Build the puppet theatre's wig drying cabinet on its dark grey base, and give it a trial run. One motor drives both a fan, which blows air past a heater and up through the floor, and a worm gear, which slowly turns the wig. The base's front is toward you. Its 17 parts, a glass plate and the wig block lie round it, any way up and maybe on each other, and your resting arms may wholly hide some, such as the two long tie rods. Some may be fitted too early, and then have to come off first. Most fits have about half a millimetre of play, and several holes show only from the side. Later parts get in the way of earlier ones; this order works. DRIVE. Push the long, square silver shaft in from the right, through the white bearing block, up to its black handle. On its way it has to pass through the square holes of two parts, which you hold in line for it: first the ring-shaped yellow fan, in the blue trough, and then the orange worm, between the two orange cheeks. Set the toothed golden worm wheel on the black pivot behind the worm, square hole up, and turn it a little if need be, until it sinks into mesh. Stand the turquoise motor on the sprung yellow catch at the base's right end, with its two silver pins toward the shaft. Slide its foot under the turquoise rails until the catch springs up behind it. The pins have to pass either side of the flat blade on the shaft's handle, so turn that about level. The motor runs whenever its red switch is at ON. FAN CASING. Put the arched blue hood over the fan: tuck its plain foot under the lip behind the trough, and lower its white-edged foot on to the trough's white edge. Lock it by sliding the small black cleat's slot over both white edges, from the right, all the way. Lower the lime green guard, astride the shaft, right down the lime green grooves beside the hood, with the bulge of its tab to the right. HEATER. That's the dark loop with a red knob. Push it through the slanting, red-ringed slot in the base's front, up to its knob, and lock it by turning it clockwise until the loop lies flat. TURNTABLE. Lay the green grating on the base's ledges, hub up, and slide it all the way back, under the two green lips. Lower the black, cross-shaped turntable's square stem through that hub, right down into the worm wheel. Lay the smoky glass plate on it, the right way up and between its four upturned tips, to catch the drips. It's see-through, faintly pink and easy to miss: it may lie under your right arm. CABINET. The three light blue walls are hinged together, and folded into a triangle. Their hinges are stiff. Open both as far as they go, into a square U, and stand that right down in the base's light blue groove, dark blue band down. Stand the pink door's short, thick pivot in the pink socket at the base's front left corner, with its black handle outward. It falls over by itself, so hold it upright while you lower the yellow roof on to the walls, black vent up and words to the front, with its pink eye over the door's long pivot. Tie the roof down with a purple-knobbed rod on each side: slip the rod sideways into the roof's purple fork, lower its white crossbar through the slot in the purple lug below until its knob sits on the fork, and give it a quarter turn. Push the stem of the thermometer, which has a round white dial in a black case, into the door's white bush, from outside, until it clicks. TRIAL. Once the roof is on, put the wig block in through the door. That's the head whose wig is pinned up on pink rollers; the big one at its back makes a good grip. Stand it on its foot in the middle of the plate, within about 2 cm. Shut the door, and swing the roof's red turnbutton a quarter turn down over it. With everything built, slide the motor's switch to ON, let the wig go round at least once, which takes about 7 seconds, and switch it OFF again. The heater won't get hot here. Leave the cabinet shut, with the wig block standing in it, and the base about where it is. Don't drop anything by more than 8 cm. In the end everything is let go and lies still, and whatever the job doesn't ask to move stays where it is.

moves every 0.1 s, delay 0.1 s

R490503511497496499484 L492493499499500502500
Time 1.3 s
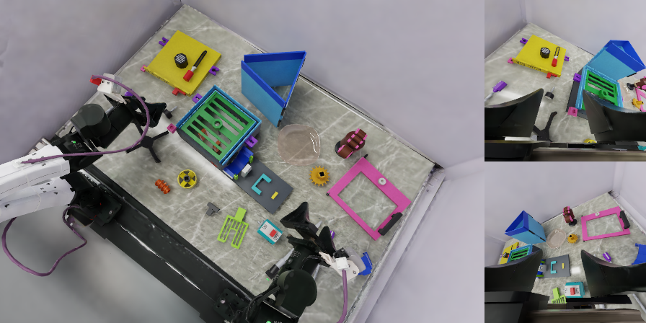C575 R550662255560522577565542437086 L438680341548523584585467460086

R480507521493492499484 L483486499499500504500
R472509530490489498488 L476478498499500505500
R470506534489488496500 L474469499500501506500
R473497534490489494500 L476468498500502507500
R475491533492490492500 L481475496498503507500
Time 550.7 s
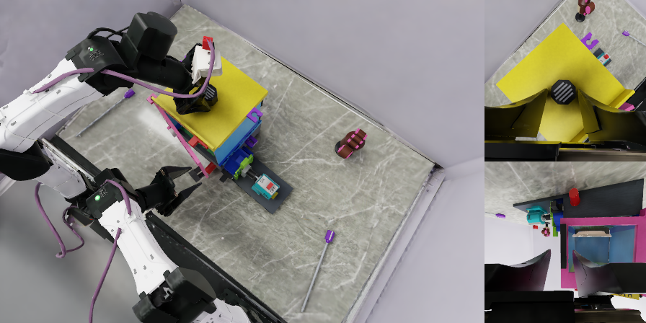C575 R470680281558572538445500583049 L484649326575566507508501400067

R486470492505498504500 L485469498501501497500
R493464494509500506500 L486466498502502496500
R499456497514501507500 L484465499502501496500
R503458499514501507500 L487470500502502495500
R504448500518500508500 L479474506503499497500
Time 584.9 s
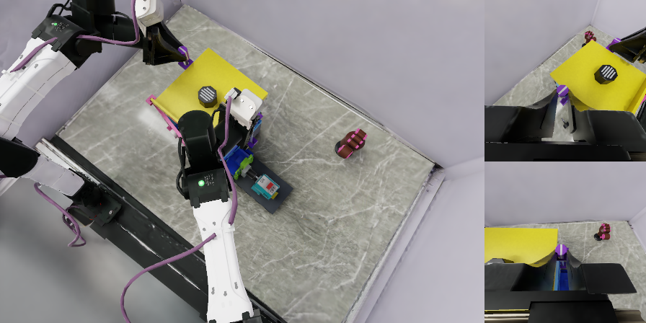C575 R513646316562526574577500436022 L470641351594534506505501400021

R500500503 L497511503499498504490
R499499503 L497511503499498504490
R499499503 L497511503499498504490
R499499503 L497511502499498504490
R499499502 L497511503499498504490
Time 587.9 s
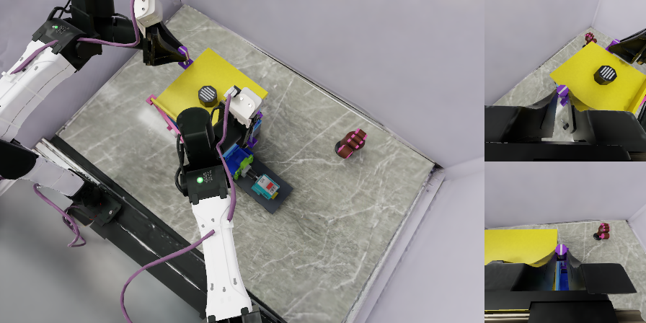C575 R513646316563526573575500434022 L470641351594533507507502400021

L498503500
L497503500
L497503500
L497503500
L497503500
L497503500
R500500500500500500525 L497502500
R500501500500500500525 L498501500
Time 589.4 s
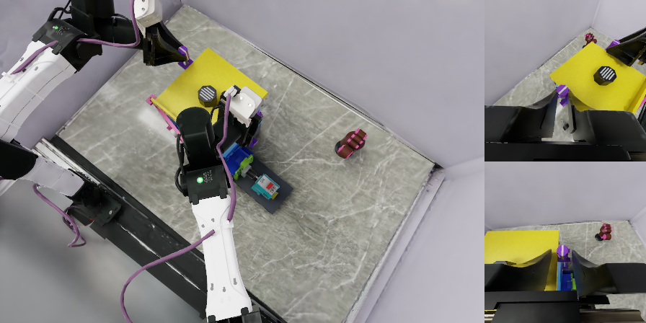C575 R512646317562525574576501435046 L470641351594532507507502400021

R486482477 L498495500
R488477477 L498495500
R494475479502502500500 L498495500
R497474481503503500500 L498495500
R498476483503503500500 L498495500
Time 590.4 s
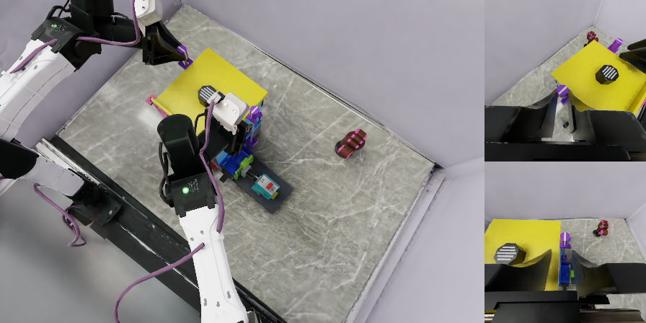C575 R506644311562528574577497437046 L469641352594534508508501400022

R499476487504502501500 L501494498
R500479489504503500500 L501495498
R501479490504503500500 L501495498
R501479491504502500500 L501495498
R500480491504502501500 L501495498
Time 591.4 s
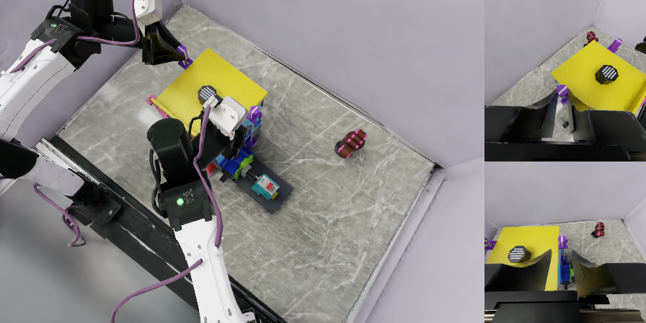C575 R505636307563525573576502434046 L469641352594534508508501400022

R499506502 L501496499
R499505503 L501496499
R499505503 L501496499
R499505503 L501497499
R499504503 L501497500
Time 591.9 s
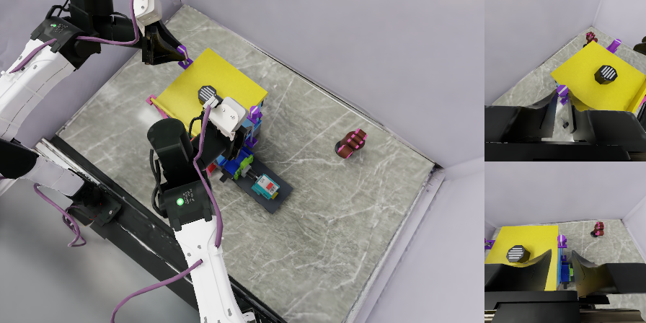C575 R505636307563525573575501434046 L469641352594533507507501400022

R499504502 L501498500
R499504502 L500498500
R499504502
R499504502
R499503502
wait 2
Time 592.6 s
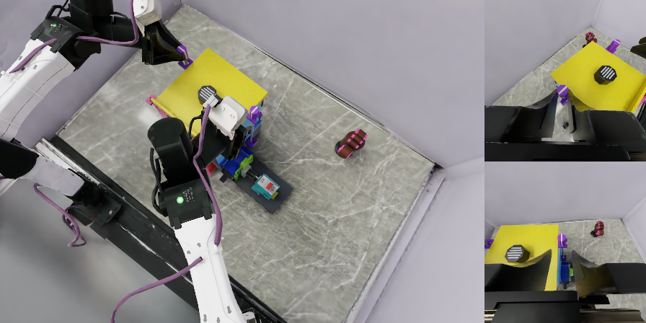C575 R505637307563526573575500434046 L470641351594533507507501400022

hold
hold
hold
hold
hold
L500503500
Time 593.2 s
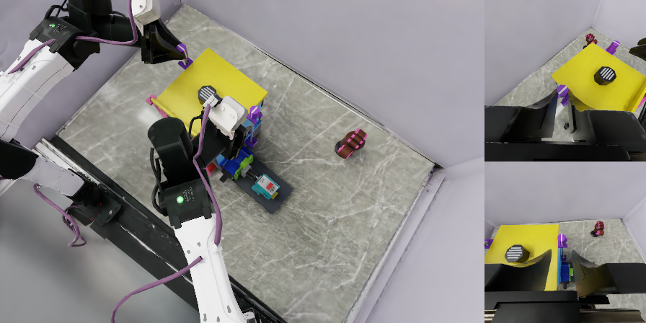C575 R505638307563526573575500434046 L470639352594532508507503400022

L499504500
L499504500
L499504500
L499504500
L499504501
L499504501
L499503501
L500503501
L500503501
L500502502
L500501502
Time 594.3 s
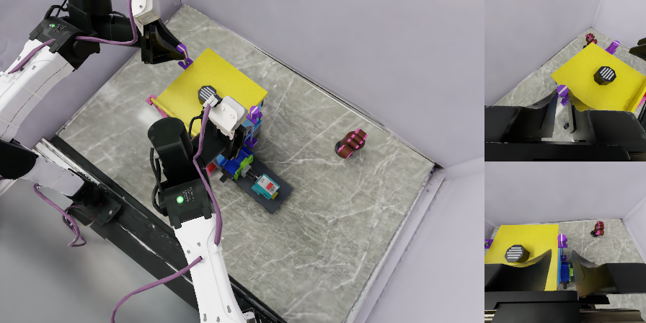C575 R505638307563526573575500434046 L470640351594532507507502400022

L500501502
L500502502
L500503502
L500503502
L500503502
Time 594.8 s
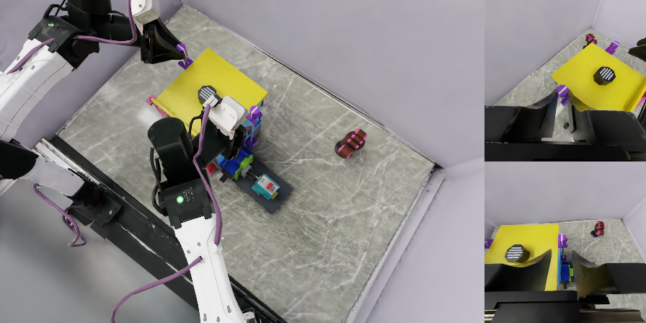C575 R505638307563526573576500434046 L469639352594532507507502400022

L500502501
L501501501
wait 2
L501501500
L500503500
L500504500
L500505500
L500506500
L500508500
L501509500
L500511500
L500514500
L500516500
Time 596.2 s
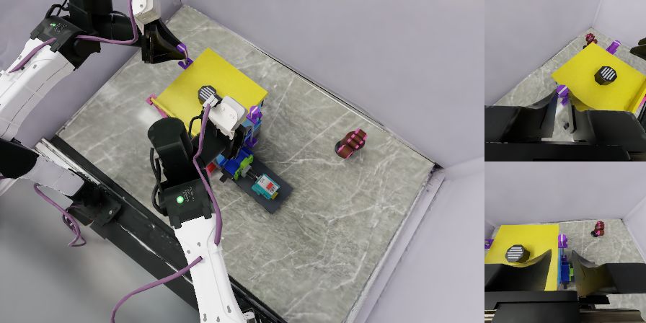C575 R505638307563526573576500434046 L470640352594532507507502400022

L500516500
L500512499
L499511499
L499510498
L499507498
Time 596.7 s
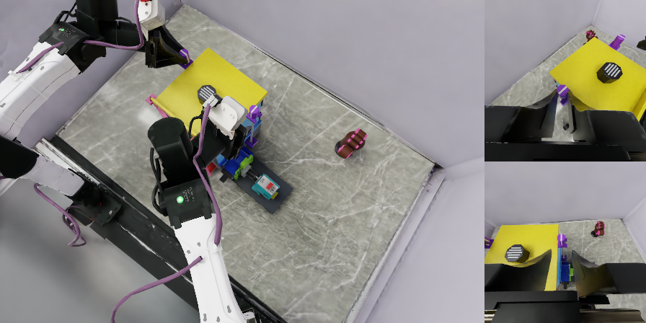C575 R505637307563526573576500434046 L470645352594533506507500400022

L499505498
L499502498
L499501498
L499501498
L499501498
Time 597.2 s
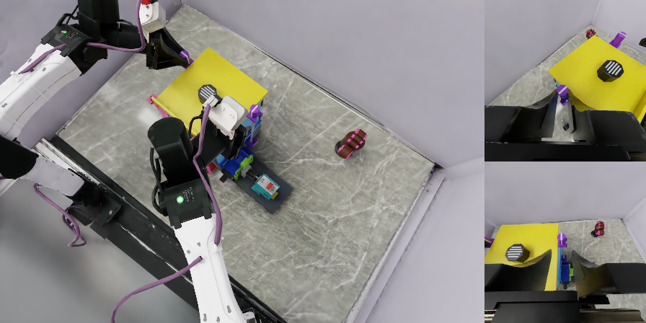C575 R505637307563526573576500434046 L470646352594533506506500400022

hold
hold
hold
hold
hold
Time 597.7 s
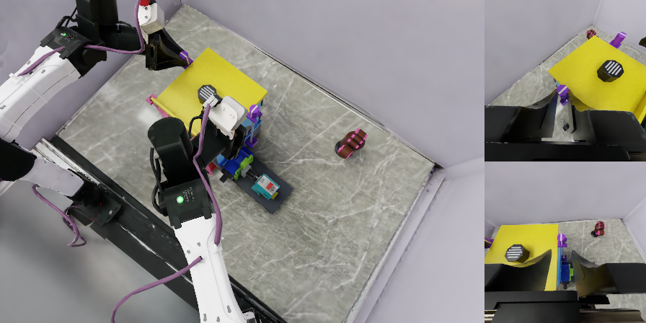C575 R505637307563526573576500434046 L470646352594532507507501400022

R498501492499493500460 L499501501500492500490
R496503484498486500460 L499501502500484500490
R494505476497479500467 L498500503499477500490
R494501471498476500500 L499500505498473501490
R493496473499474500500 L498501506497471501490
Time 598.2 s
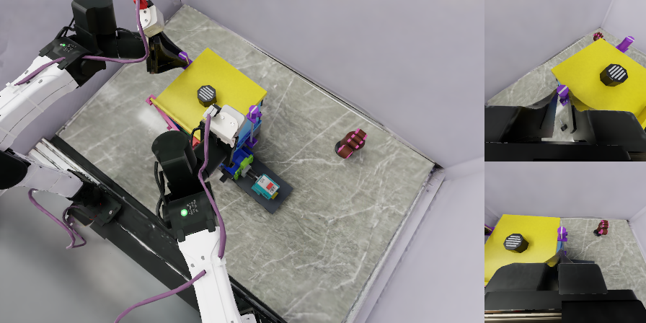C575 R503640303553529579583499444000 L469646352593531520520502402022

R492500475499474500500 L498501506497470501490
R493506476497473499500 L497501506497470501490
R491510476496473499500 L497501506497470500490
R490511476496473499500 L496501506497470500490
R489509478496474499500 L496501506497472500490
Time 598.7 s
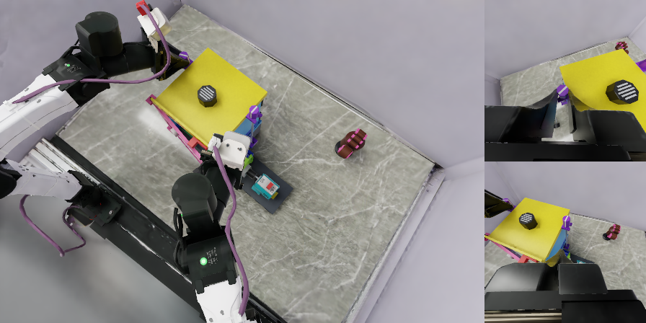C575 R500639292527530591596501471000 L469646352581533549551502414022

R490510482497479498500 L496501505497477500490
R491511485496481498500 L495501505497479500490
R492515486495484498500 L495501504498480500490
R495515487495486498500 L496501503498482500490
R497515487495489498500 L496501503498483500490
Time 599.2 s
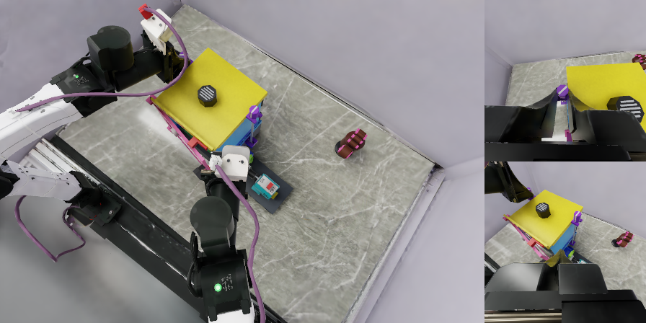C575 R497638286506530595600502493000 L469646353566533567571502429022

R497515487496489498500 L496501504497482500490
R498515487496490498500 L496501504497480500490
R499516488495490498500 L497501504497480500490
R500514491496493498500 L497501504497477500490
R500514493496495498500 L496501504496474500490
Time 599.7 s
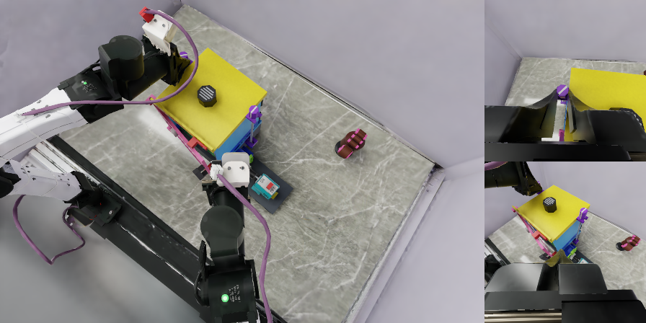C575 R496639283495531595600503504000 L468646353552533579583501444022

R501514495496497498500 L495501504496471500490
R502514495496498498500 L495502503496469500490
R503513496496499498500 L493502503496468499490
R503513496497500498500 L493502502497468499490
R503511497497500498500 L492502501497469499490
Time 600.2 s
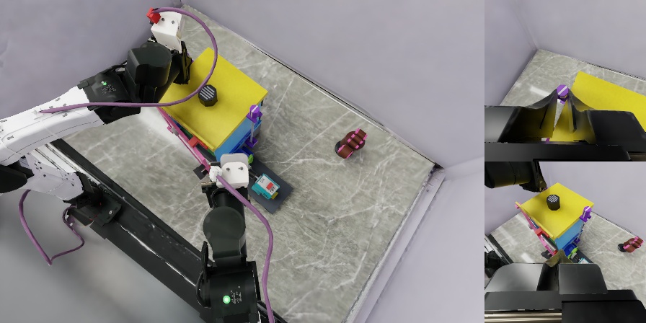C575 R495639282492532594600502508000 L468646354528535589595502469022

R502507497 L492502499497471499490
R502502499 L492502499498475498490
L492502498498478498490
L493501498499484498490
L494501498499489499490
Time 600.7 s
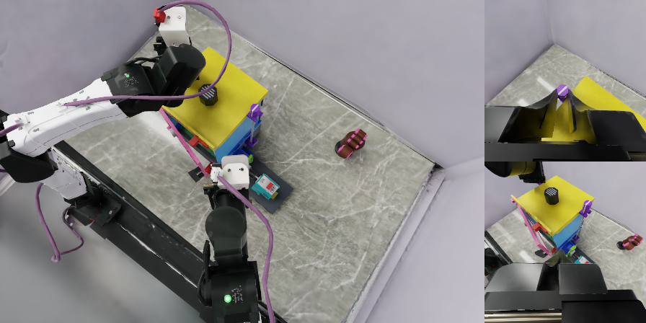C575 R496642281493535593600501507000 L468646354499537593600501500022

L494501498500493499490
L495501498500495499490
L495501499500496499490
L495501499500496499490
L496501499500496500490
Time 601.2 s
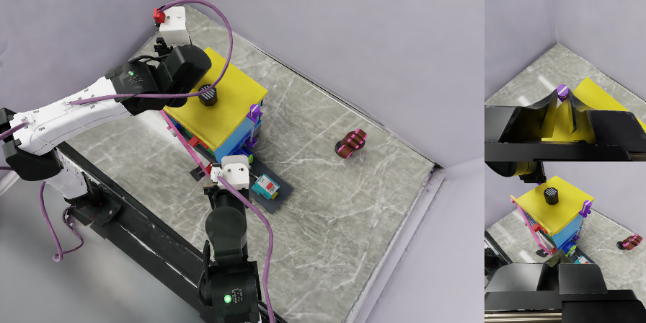C575 R496642281493535593600501508000 L467646354496537593600501505022

L497501500500497500490
L497501500
L497501500
hold
hold
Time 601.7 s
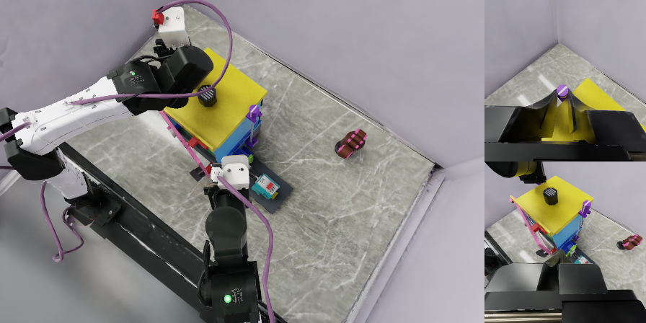C575 R496642281493535593600501508000 L467647354493537593600500507021

hold
R497507501501492500500 L500501499500500500529
R494515501501484500500 L500501499500500500529
R492522502501477500500 L500501500500500500525
R487520503503472500500
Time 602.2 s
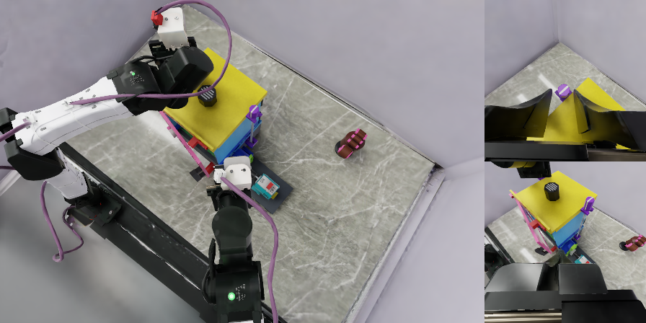C575 R497646280487537592599501513000 L466647353493537593600499508048

R482517504505469500500
R479518504506467500500
R479521505505466500500 L501491496
R480523504504466500500 L502482492
R481522503504466500500 L501474488
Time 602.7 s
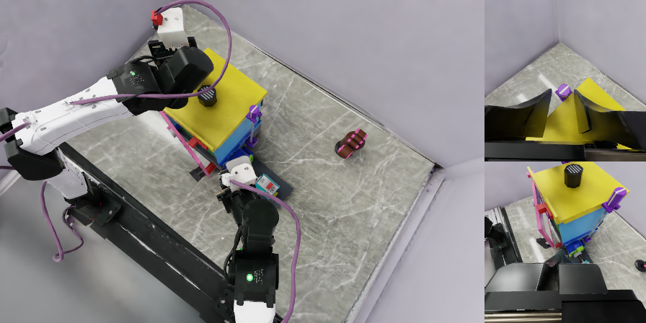C575 R494656281459536584590503543000 L466647353492537593600499508049

R481522501505466500500 L502467486
R482520500505469500500 L501471483500501501500
R483518500504472500500 L498477481498501503500
R483510503504479501500 L484491479496505505500
R483504507504484501500 L471500478495508505500
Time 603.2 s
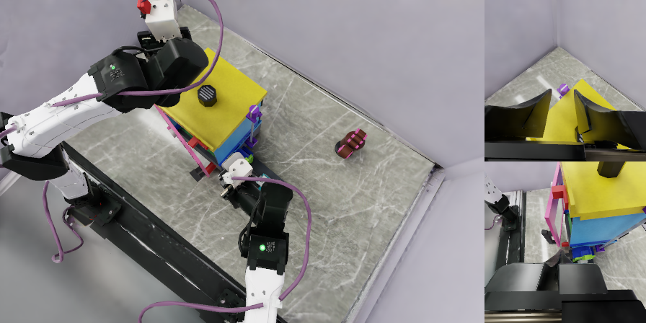C575 R490666281434534567572502570000 L466634349495536593600496507049

R486497508504489501500 L467507480495509505500
R487491512504493500500 L466499480495512501500
R485489514504495500500 L470494482496515497500
R483489514504495500500 L475501484495515498500
R484492516503497501500 L473505489494518499500
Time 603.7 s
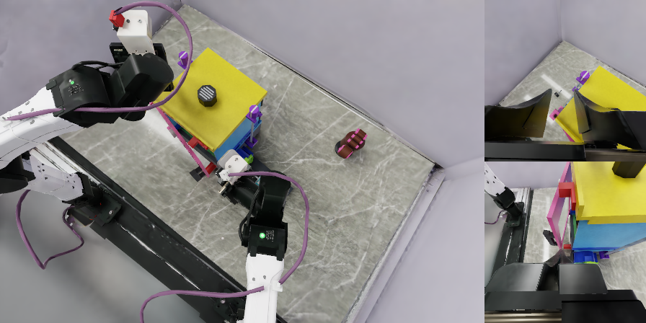C575 R486667283428533561565501576000 L451636340500541591600504498049

R485494518 L474505493493520499500
R487493518 L478507495493521500500
R486492519 L478505499493525500500
R485492520 L480505502492529501500
R481492514501502501500 L481514507491531502500
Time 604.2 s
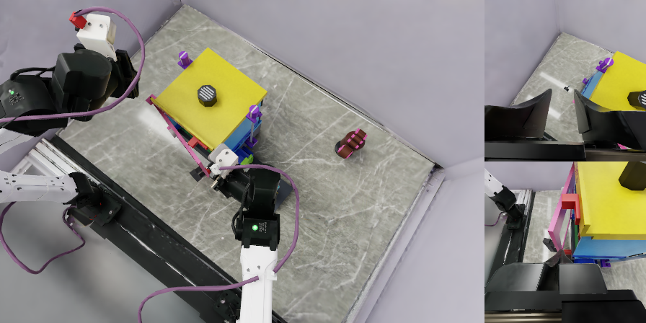C575 R482667287427532560563500577000 L434639339513548587598505482049

R478494506500503501500 L486518508491533502500
R479494498500505501500 L501528509493531501500
R481495494500506501500 L512535510495529500500
R485495492500506501500 L519532509498525498500
R482493491500508501500 L521529512500522496500
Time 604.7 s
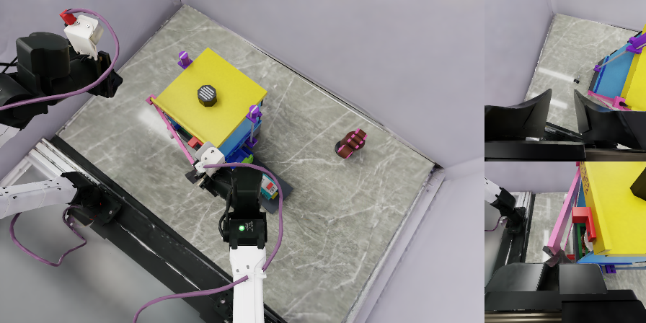C575 R474667287428532562565500576000 L422651343527561575592506462049

R478494491500510501500 L519525516503518495500
R473496488500511501500 L517527519504516494500
R480496492500510501500 L517518516504514494500
R481495496501512502500 L517518517504513494500
R481495498501513502500 L518520519504513495500
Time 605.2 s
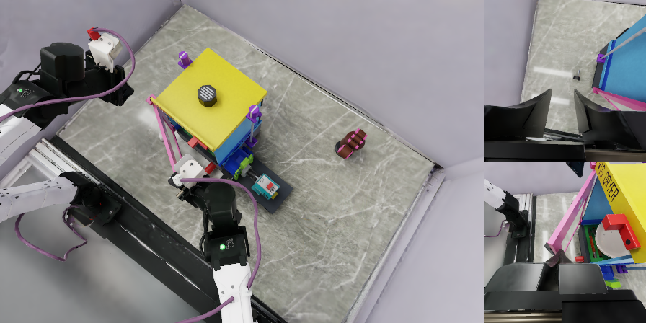C575 R465667282432533566570500572000 L423667346535565567587505450049

R475496496500514502500 L516530521503514496500
R479495497500512502500 L514525517502512496500
R481493500501513502500 L514524518503512495500
R480494502501515502500 L515523519504513495500
R474495500501515502500 L515530521504514495500
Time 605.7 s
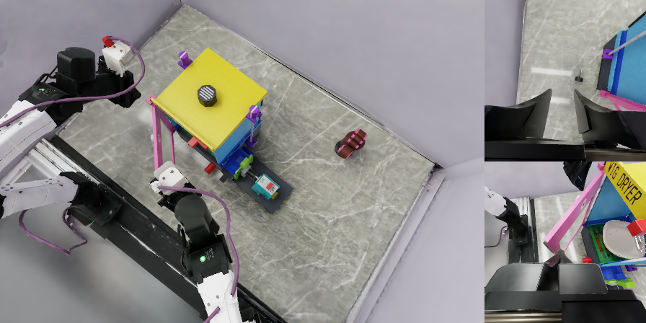C575 R456667279440533572577500564000 L423680350539567563583504444049

R480495501501513502500 L514523517503512496500
R477495506501515503500 L514519516504512495500
R472496510501518503500 L515514517505512494500
R472496510501516503500 L514512516505511494500
R466490513502516503500 L513508511503509495500
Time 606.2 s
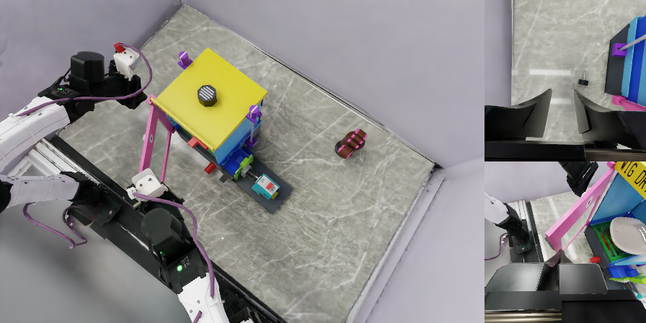C575 R445669277449535578583499555000 L423692355543568559579503439049

R467483519504519504500 L513499507504508495500
R471481519504518504500 L513492506505507495500
R469485518503517504500 L512492505504507495500
R475488518502517504500 L511494504503507495500
R475489520502517504500 L511494503503506495500
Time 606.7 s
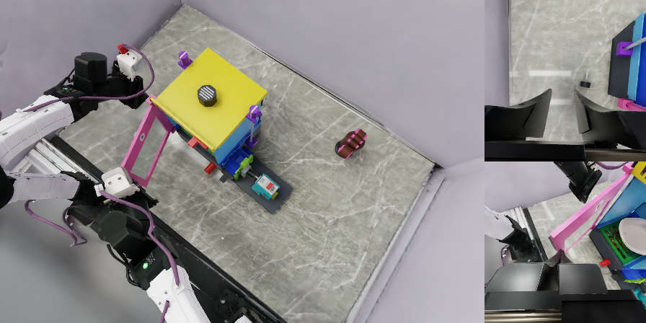C575 R432668280460534585590499543000 L424694356545567559578503437049

R481492514502513503500 L510495503502505496500
R486495511501511502500 L507497502501504497500
R489496510500510501500 L504500501500503498500
R487494511500509501500 L502500500
R486495509500508501500
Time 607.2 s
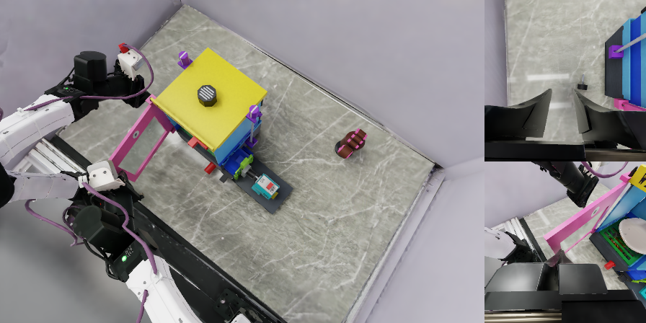C575 R426666285469532590595500532000 L426693357551564557575501433049

R488498506500507500500
R490499506500507500500
R490499506500506500500
R489499506499506501500
R490498505499506501500
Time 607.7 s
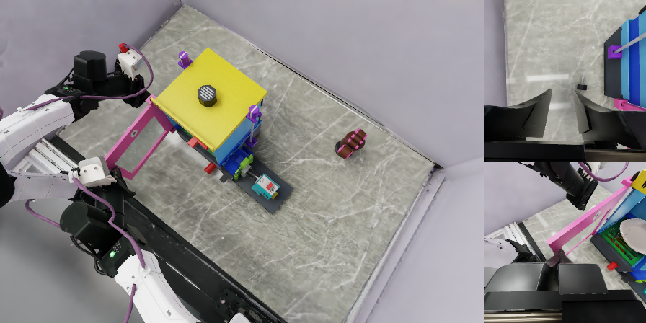C575 R422666287474531591596499528000 L427693357551564557574500433049

R492498504499505501500
R495499502500504500500
R496500501
R496500501
R495500501
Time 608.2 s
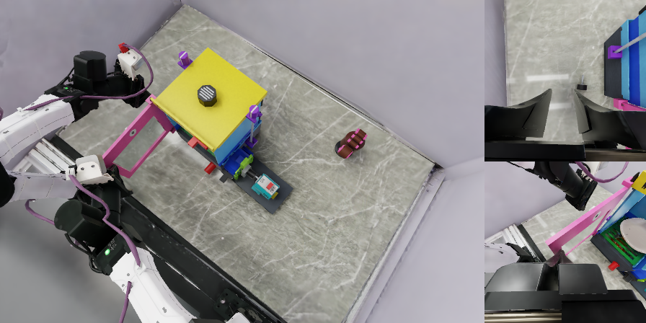C575 R421666288477531592597500525000 L427693357551564557574500433049

R496500501
R498499500
hold
hold
hold
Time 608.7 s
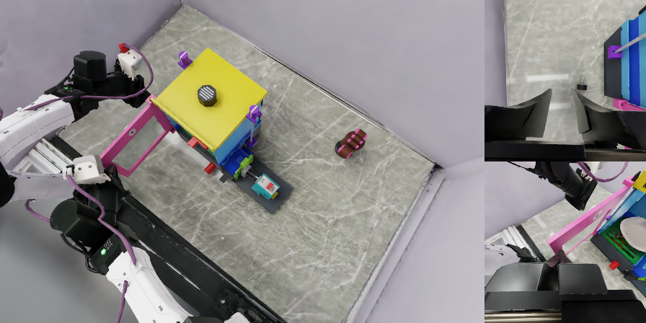C575 R420666288479531592597500523000 L427693357551564557574500433049

hold
hold
R509500492500499500524
R519500484500499500524
R533504480498498494521
R543502479498497488500
